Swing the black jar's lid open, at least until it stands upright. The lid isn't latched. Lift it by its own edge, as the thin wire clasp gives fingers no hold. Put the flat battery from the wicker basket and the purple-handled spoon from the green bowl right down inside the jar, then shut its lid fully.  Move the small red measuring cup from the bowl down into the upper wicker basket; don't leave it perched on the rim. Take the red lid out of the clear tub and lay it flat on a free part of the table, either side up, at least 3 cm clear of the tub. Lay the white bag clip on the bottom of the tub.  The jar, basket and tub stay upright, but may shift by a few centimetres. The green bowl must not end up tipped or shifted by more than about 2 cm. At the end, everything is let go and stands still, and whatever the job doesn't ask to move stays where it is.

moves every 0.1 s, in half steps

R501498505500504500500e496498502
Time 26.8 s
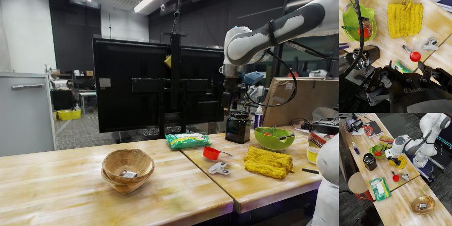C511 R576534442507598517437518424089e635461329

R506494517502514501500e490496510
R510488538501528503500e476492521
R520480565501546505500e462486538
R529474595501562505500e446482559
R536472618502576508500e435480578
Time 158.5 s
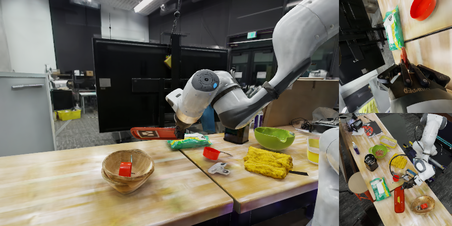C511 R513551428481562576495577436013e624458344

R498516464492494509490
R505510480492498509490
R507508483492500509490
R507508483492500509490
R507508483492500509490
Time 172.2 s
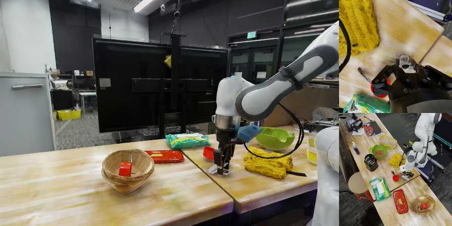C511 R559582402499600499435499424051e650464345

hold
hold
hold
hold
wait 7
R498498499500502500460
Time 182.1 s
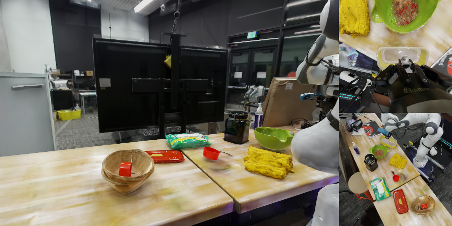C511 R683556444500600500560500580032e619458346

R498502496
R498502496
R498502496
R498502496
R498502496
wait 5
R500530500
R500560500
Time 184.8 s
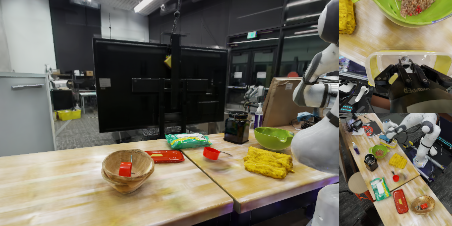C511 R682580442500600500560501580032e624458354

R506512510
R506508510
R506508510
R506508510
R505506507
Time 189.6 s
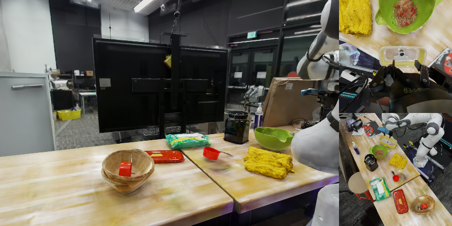C511 R683551443500600501559499581071e618458344

R504502505
R503502502
hold
hold
hold
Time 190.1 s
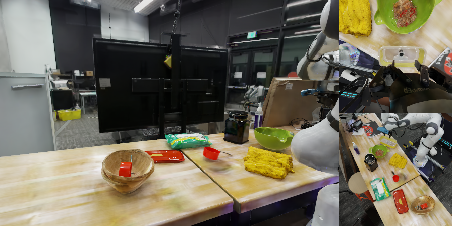C511 R683551443500600500559500581071e619458345

hold
hold
hold
hold
hold
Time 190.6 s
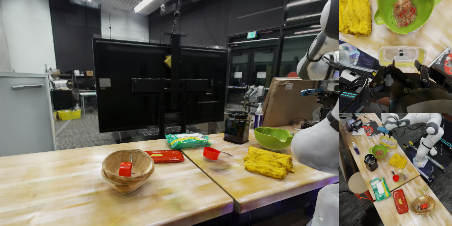C511 R683551443500600500559500581071e619458345

hold
hold
hold
hold
hold
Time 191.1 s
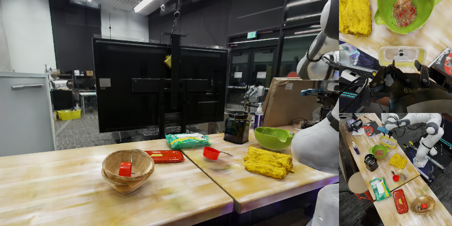C511 R683551443500600500560500580071e619458345

done
